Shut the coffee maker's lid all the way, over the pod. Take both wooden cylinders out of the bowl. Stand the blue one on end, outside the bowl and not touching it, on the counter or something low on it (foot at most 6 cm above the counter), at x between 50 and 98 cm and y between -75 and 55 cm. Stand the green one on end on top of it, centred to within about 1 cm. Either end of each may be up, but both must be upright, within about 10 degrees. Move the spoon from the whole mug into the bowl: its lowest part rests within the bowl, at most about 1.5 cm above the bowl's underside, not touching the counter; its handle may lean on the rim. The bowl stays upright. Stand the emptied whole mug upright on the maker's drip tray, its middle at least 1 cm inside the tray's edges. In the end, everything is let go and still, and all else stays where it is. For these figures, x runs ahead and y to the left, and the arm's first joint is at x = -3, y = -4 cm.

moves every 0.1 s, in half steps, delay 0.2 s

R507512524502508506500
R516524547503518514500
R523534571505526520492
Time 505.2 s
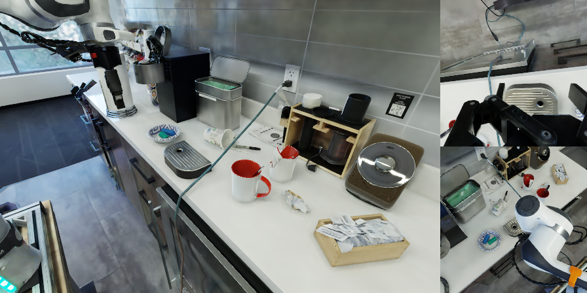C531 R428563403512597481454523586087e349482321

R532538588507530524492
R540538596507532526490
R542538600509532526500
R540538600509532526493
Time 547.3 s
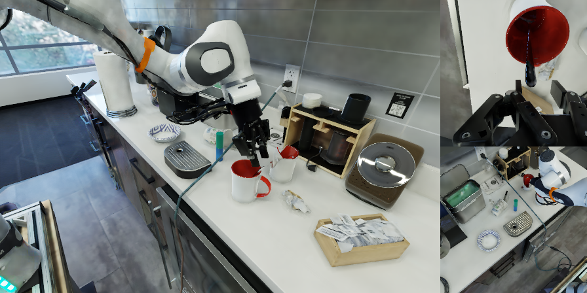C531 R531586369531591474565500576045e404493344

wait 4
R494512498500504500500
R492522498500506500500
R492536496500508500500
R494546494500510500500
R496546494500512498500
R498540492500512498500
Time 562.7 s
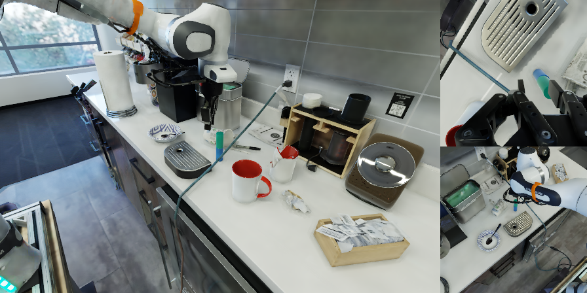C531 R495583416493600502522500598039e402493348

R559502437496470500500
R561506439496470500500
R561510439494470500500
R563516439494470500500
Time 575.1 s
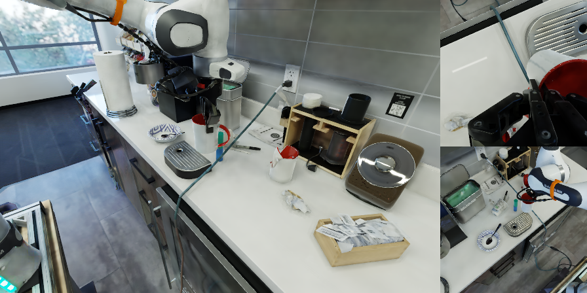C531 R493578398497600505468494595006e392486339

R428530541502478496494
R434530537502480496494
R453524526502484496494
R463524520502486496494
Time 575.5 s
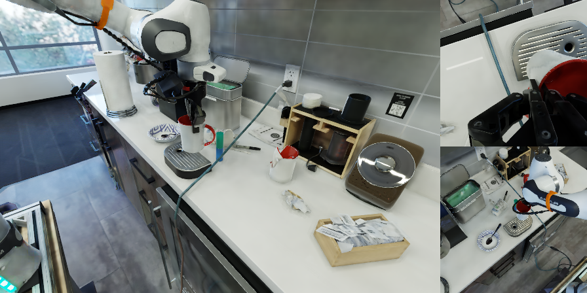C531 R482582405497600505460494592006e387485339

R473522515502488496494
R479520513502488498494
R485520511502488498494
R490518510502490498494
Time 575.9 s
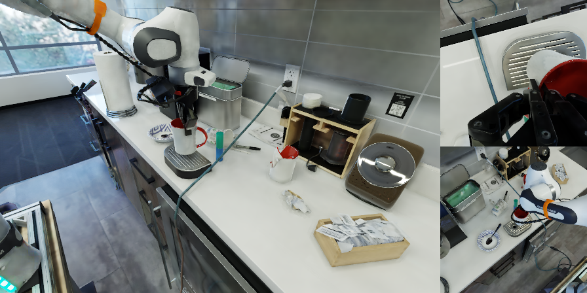C531 R476586408497600504456495590006e384484339

R494516508504490498494
R498516508504492498494
R500518508504492498494
R502516508502494498494
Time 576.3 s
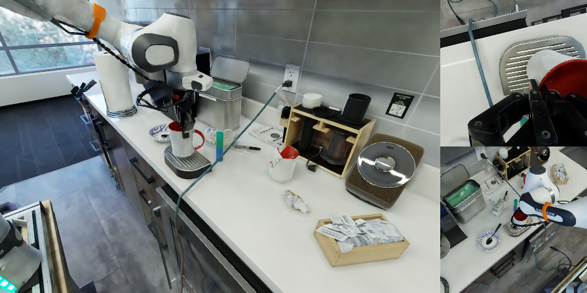C531 R474589409497600504454495589006e384484340

R504514508502494498494
R504512508502494498494
R506512510502494498494
R506510510502494498494
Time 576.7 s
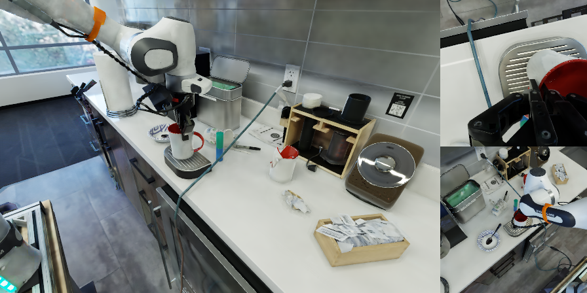C531 R473591409497600505454495588006e384484340

R506508510502494498494
R506506510502494498494
R506506510502494498494
R508504510502494498494
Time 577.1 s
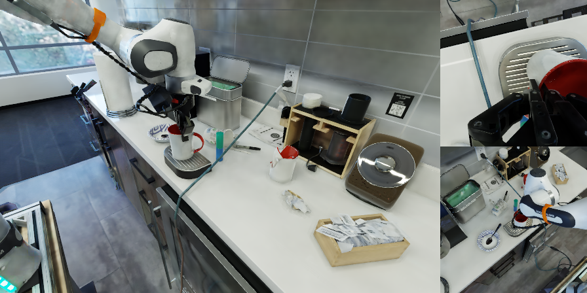C531 R473592409497600505454495589006e384484340

R506504508502494498494
R506504504
R506504502
R504502500
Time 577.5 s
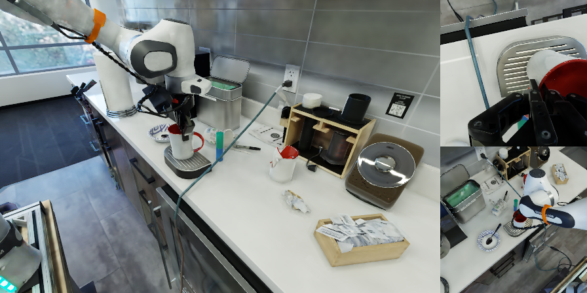C531 R473592410498600505452494588006e384484340

hold
hold
hold
hold
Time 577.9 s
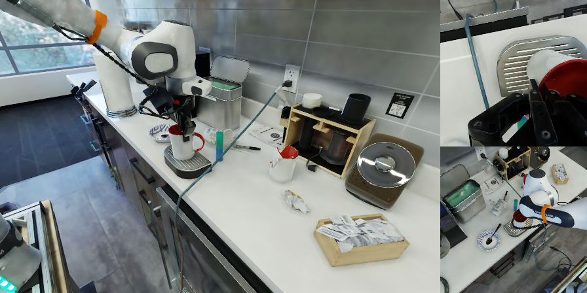C531 R474593410498600506451494587006e385484340

R502498502500500500527
R502498500500500500527
R502498500500500500526
R498502498500500502516
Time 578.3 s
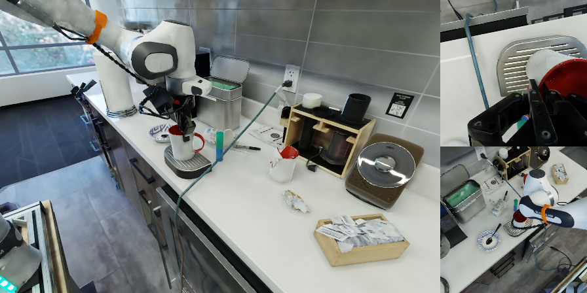C531 R474592410498600506451494587011e385484340

R496504496498500502507
R494506496
R494506496
R494506496
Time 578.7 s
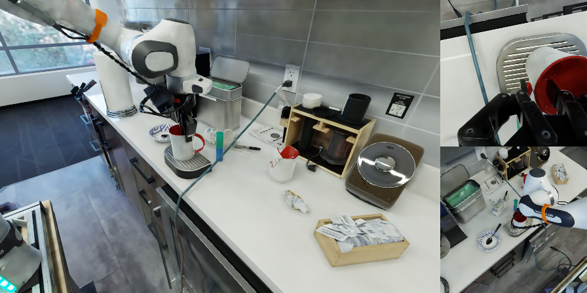C531 R475592410499600506451494587033e385484340

R494506496
R494506496
R496504496
R496502496
R498472498
R500442498
R500414506506502502500
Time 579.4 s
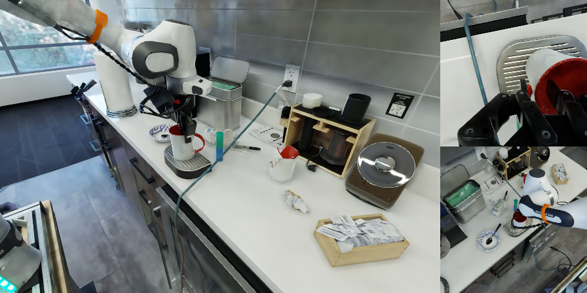C531 R474592410498600506451494587033e385484340

R499394512514504503500
R497392528520506505500
R494396538524506507500
R492406552524504507495
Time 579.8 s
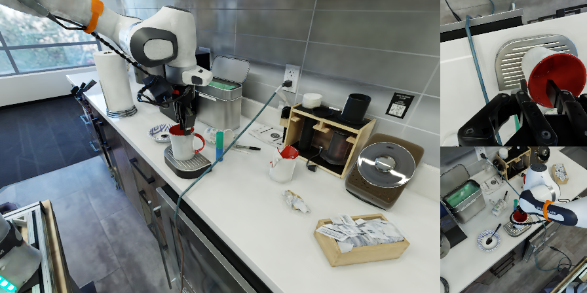C531 R474583411496600508452491587033e383483339

R489416562524504509495
R489422570524504509495
R489426574524506509500
R490430578526506509500
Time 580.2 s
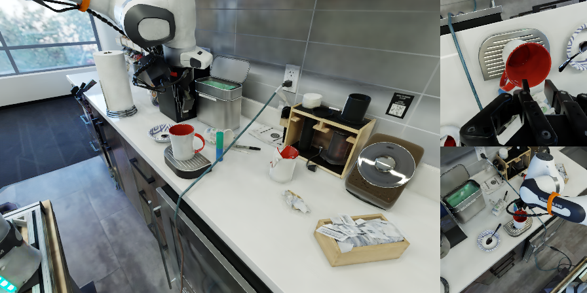C531 R472572417494598518455481587027e380483338

R492434580526506509500
R492438582524506509500
R492440584524506511500
R494444588524508511494
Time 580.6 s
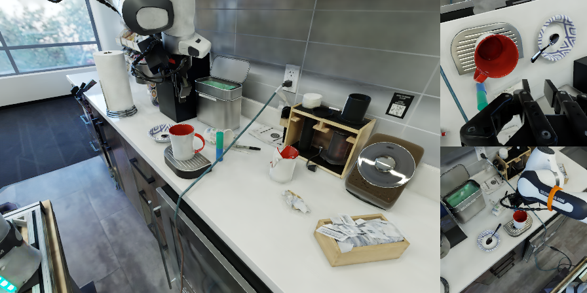C531 R469561429490594532458467584027e380483338

R496446592523508513494
R496448594523510513494
R498450598524510511500
R497450600524510511500
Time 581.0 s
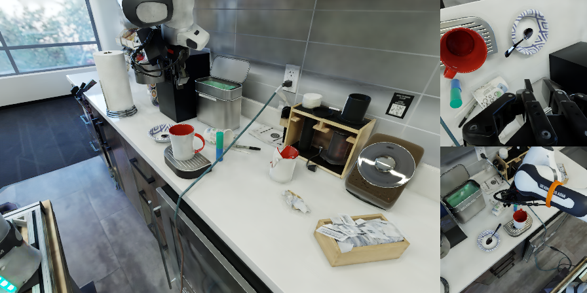C531 R467554439487590541460457581021e380483339

R499452602526512511500
R503452604526512509500
R505454604526514509500
R505456604526514509495
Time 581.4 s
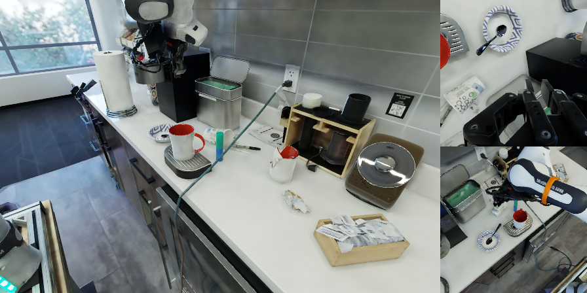C531 R463548451483584551464446576019e383484341

R505456604526514509495
R505456606526512509495
R505456606526512511500
R507458606526512511500
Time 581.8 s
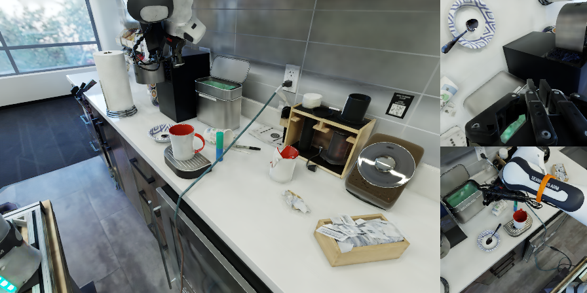C531 R461541466481575563470435569013e385485344

R507460606526514511500
R507460608526514511500
R505462608526514511500
R505462608528514511495
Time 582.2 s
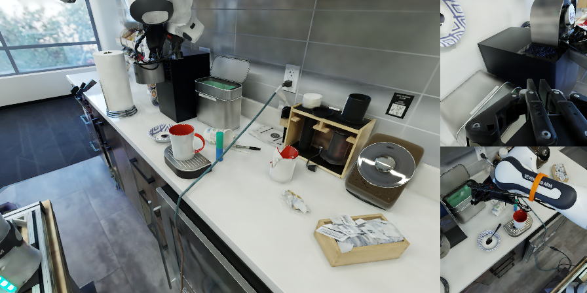C531 R459537478479568570474427563013e388487347

R507462608528514511495
R507464608528514511494
R509466609528512511500
R509468609528512511500
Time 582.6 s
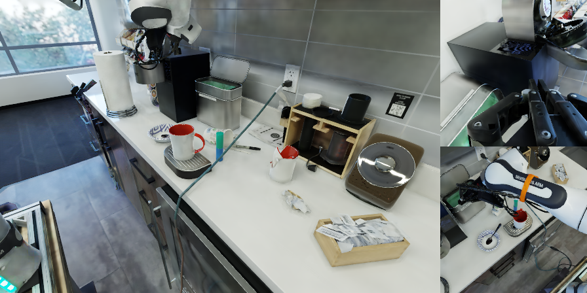C531 R456533492479558578480419555008e391489351

R509470609528512509500
R511472609528512509500
R511474611530510509500
R516478583522510507490
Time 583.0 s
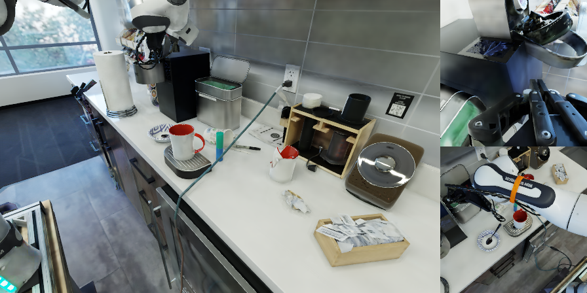C531 R453529507479547586487412545005e395493357

R519482577522510507494
R521482571522510507500
R519482569522510505500
R520484555516510505500
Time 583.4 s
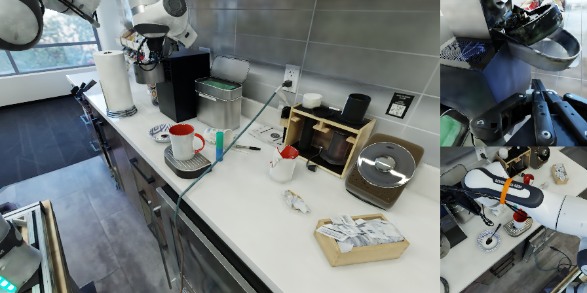C531 R451528519479538590491408537000e398498363

R522488549514510505500
R522488543512508503500
R522488541512508503500
R522488537512508503500
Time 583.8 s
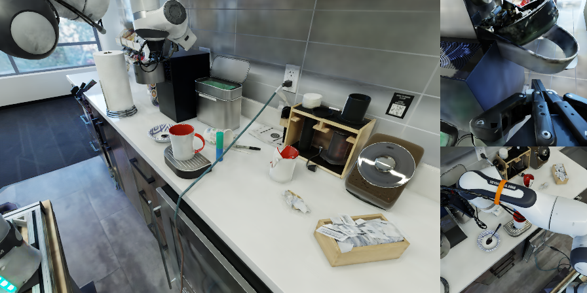C531 R450528525479533592493406532000e400501367

R522490535512510503500
R521490533512510503500
R521490533510510502500
R521490531510508502500
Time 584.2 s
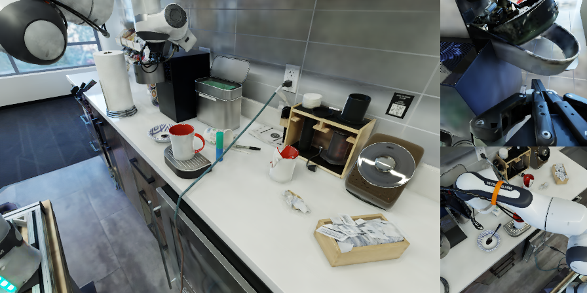C531 R449528529479530593493405530000e402504370

R523488525508508502500
R523488519508508502500
R525488515508508502500
R526488511506508502500
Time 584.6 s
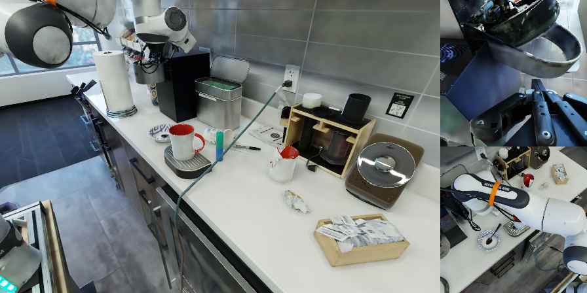C531 R449529532479529593494404528000e402505371

R524488511506508502500
R524488509506508502500
R520490509506508502500
R512494507504504500500
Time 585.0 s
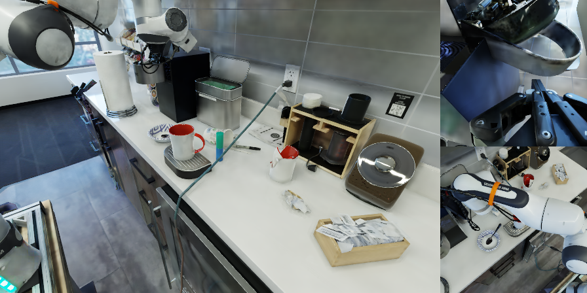C531 R450528532480528594494404527000e403506372

R506498502
R502498500
hold
hold
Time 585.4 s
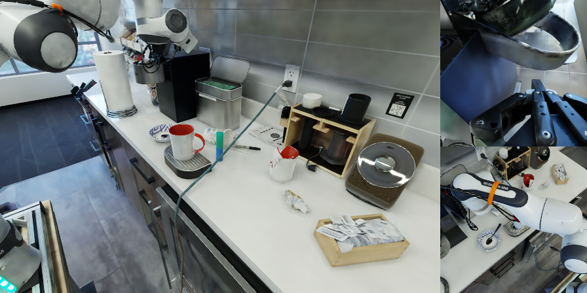C531 R452527534482526595496403525000e403507373

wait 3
R495506516
R490512536
R484514551
R477516561
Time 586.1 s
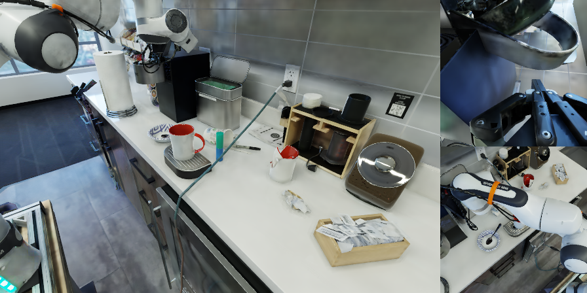C531 R452527534482525595496403525000e403508374

R468502539
R465486510
R463472484
R455464466
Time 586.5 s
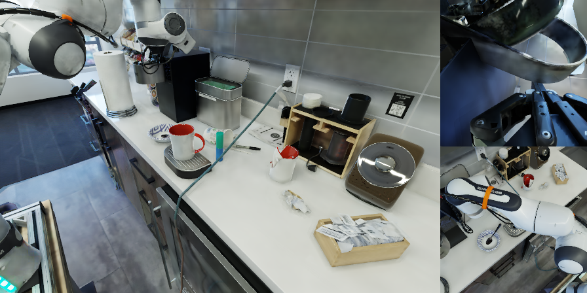C531 R448528540482524595495403524000e403511377

R442468451
R431476441494500502500
R425492435492500500500
R423506430490498500500
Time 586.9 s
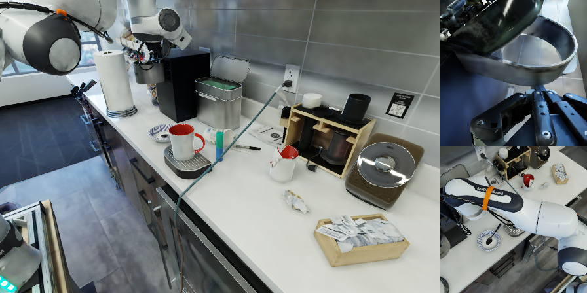C531 R446524539483522596496403522000e402509376

R423522428490498498500
R425532427490498498500
R429544427490500496500
R433554427488500495500
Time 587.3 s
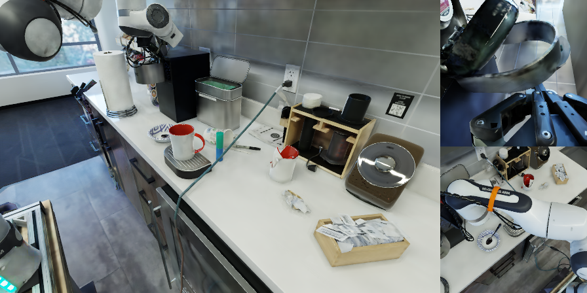C531 R437520533482521596498402521000e398501369

R439564431488500495500
R447566436488500495500
R462558444490500498500
R472554451492500498500
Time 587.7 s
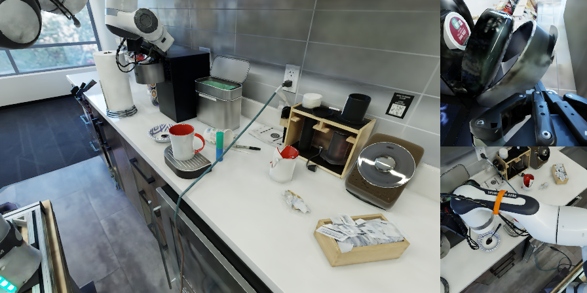C531 R429524528482522596497402521000e394495363

R478548455492500498500
R482542459492500496500
R484538463494500496500
R488534465494500498500
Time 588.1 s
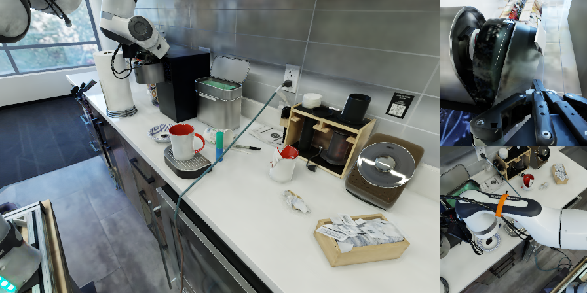C531 R425530524482523596497403523000e392493361

R489532467
R491526470494502498500
R493524472
R493526472
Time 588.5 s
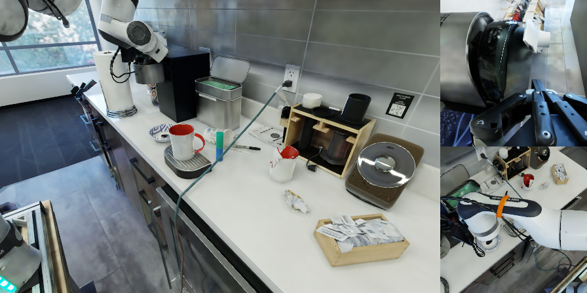C531 R423533523482523596497403523000e391493360

R495522474
R495520474
R497516474
R497514476
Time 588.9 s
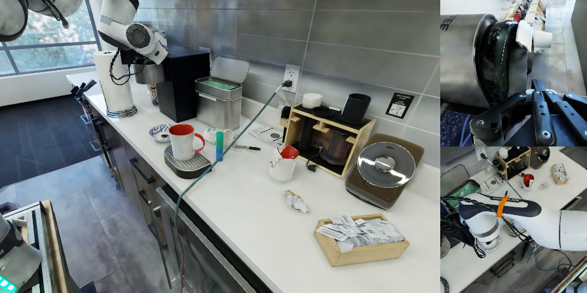C531 R423535523482523596497403523000e391493360

R497512476
R499512476
R499510478
R499510482
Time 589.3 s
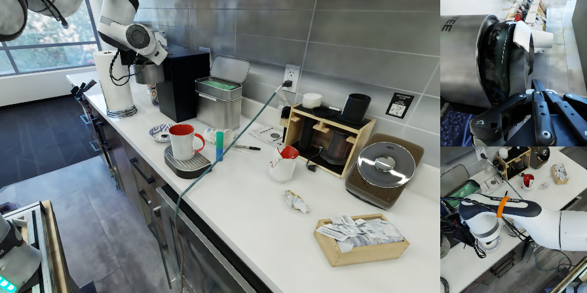C531 R423536522482524595497403524000e391492360

R499510486
R498512492
R500510498
R500510502
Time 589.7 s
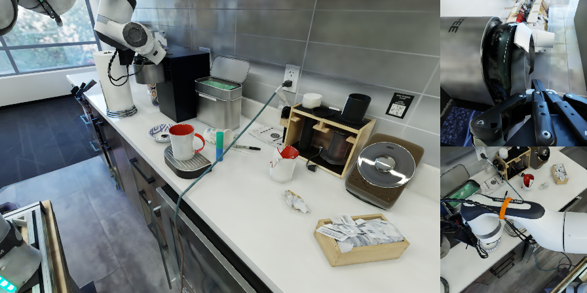C531 R423535520483525595495403525000e389491358

R500510504
R500510504
R500510504
R500510504
R500510504
R500510504
R500510504
R500510504
R502486496500498502514
R503460488500498502506
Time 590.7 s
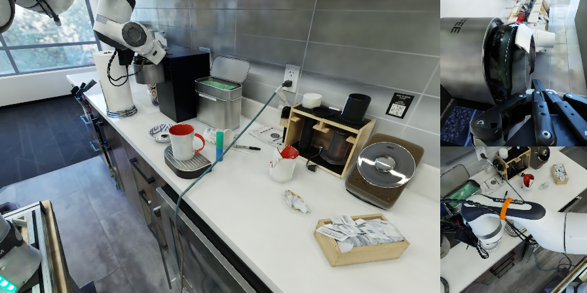C531 R422536519483526595495403525000e389491358

R505450472500498502524
R508448460498498500515
R506438448500496500538
R503430442502496498528
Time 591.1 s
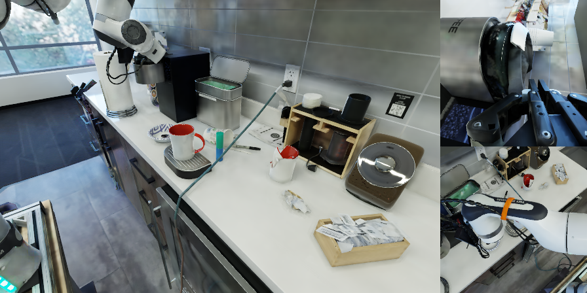C531 R423534518484526595497403526008e388490357

R499432440502496498539
R497438444502496498529
R492444452502496498520
R490450465502496498511
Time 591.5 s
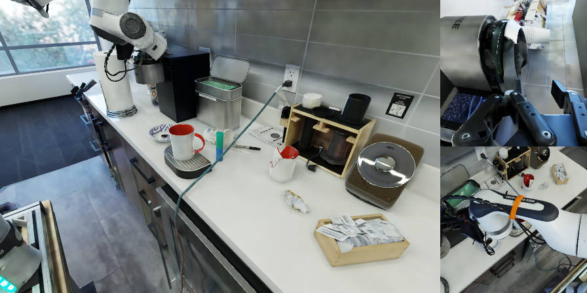C531 R426529511484526595497404526051e383487352

R489454473502496498522
R491454478504496500520
R491454478504494500520
R493454478504494500512
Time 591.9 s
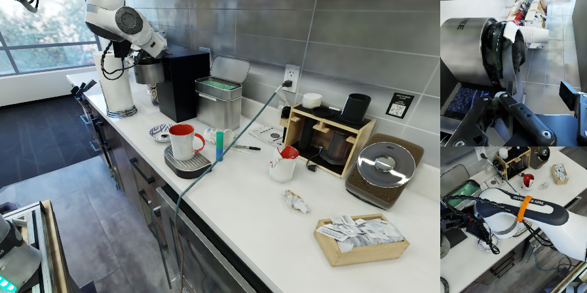C531 R426527506484527595497404527071e379485348

R495452478504496500500
R493452480504496498500
R491454484504496498500
R488456489504496498500
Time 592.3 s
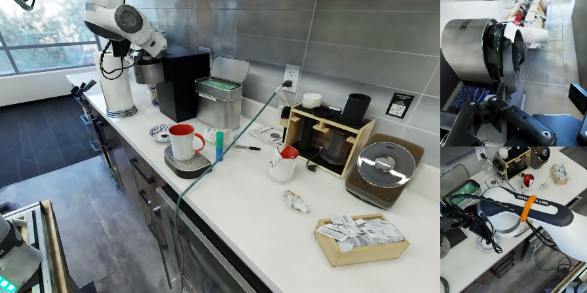C531 R427526503484527595497404527087e377484347

R488458493504496500500
R488460497504494500500
R490460500506494500500
R490460500506494500500
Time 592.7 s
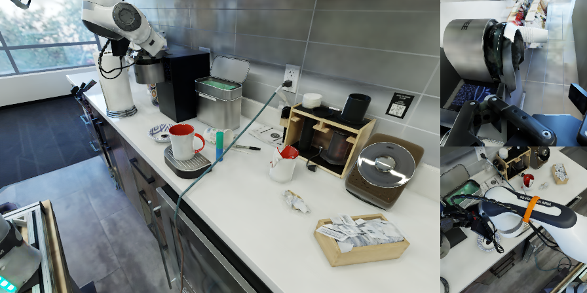C531 R427526501484528595496404528087e375483346

R494464500
R496472502
R498482504
R502492506
